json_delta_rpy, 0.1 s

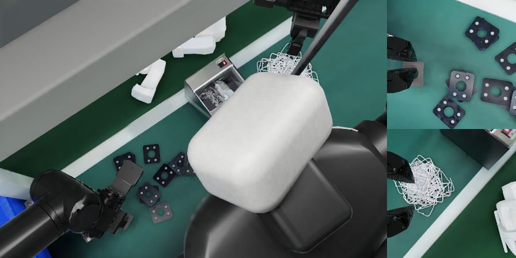R 303 -366 143, 1 0 -100, 67 -75 0, 40. L 209 259 36, 3 1 -100, -92 -40 -3, 9. Camera 73 110 1128, 19 -13 -97, -57 -82 0

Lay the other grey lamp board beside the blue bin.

{"right": {"grip": 0.44}, "left": {"position": {"x": -2.4, "y": 9.7, "z": -0.6}, "rotation": {"roll": -0.2, "pitch": -0.3, "yaw": -1.5}, "grip": 0.00}}
